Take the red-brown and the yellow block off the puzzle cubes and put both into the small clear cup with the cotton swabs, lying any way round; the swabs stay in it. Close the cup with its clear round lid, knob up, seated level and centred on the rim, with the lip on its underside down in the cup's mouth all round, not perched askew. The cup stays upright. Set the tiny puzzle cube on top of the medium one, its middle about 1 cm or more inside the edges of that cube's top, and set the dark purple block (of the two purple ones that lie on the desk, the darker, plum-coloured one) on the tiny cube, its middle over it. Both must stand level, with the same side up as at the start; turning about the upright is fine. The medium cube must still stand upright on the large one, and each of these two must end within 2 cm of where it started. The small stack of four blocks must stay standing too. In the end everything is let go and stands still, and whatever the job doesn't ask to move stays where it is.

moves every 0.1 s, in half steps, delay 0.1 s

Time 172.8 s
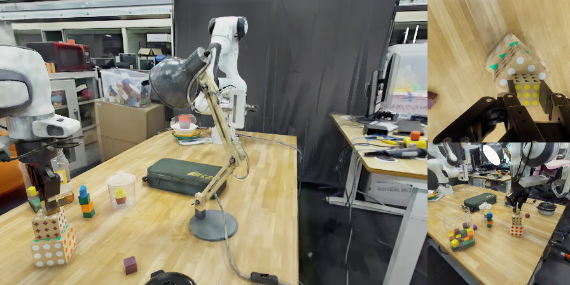C518 R403582385498600500423499563029e385431310

R491498489
R492498487
R494498487
R496498486
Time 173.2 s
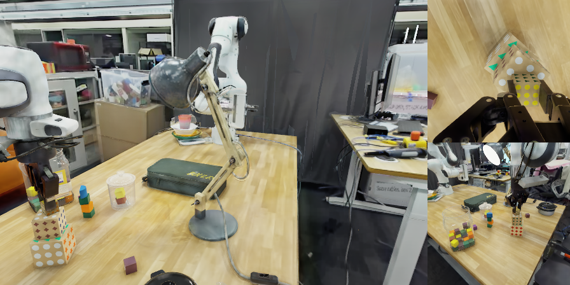C518 R402582385499600500423499564029e385431310

R498498487
R498498487
R500498487
R501498492
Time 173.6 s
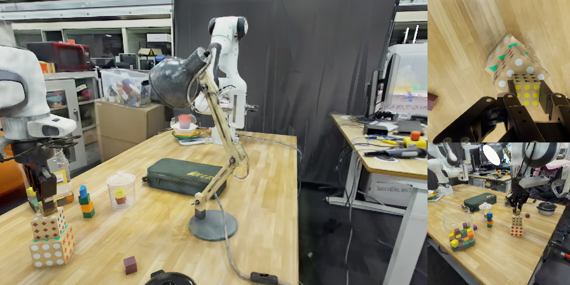C518 R401582385499600500423500564029e384430309

R502498494
hold
R504498501
R503498503
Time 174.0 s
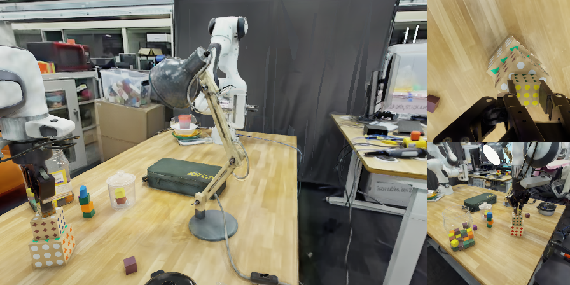C518 R401582383499600500424500564029e384430309

R503498503
R503498503500500500523
R503498503500500500523
R503498503500500500523
R501496504500500500515
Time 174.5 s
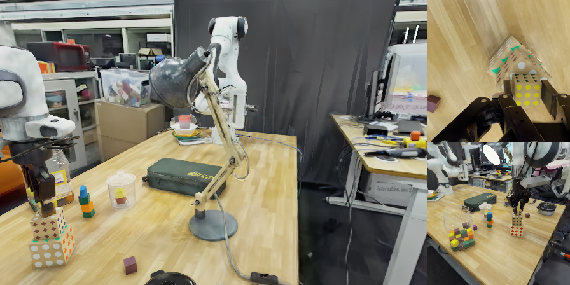C518 R402582383499600499424500565043e384430309

R501476504500500500505
R499456504
R516440501500486500500
R533428496500474500500
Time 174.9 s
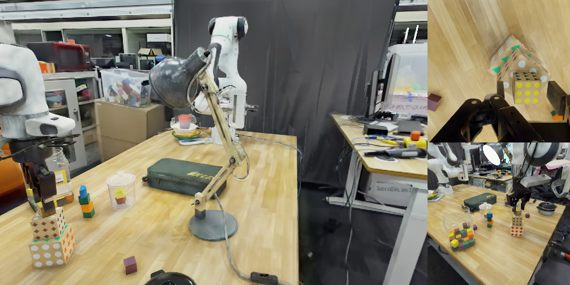C518 R402580383499600499423500564053e384429307

R560444491500460500500
R584466484500452500500
R575484485500462500500
R577504484499460502500
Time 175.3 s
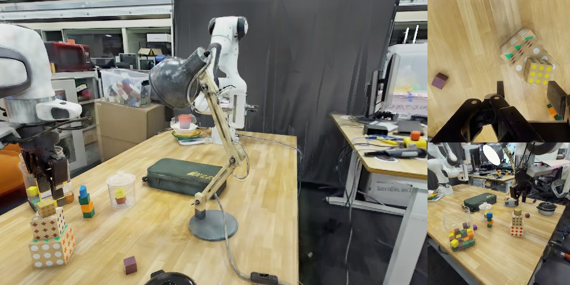C518 R409572382500600500414500551053e384427300

R579516485497454501500
R565518490499462502500
R570528492499460502500
R577536497499456502500
